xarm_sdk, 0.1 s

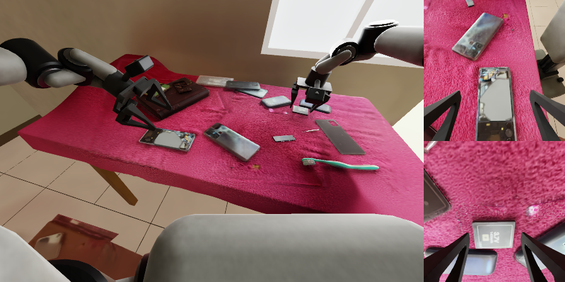R 543 -281 20, 1 1 -100, 41 91 2, 67. L 389 193 90, -18 -75 -64, -97 24 0, 88. Base. Camera 64 58 329, 70 -1 -72, 0 -100 1
right.set_servo_cartesian([543.0, -280.5, 20.4, 179.1, 0.4, 156.0])
right.set_gripper_position(629)
left.set_servo_cartesian([389.5, 193.4, 89.6, -179.7, -50.3, -104.3])
left.set_gripper_position(836)
base.move(0.0, 0.0, 0.0)

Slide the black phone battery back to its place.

right.set_servo_cartesian([543.1, -280.2, 19.4, 179.0, 0.5, 156.1])
right.set_gripper_position(641)
left.set_servo_cartesian([389.5, 193.4, 89.6, -179.6, -50.2, -104.4])
left.set_gripper_position(849)
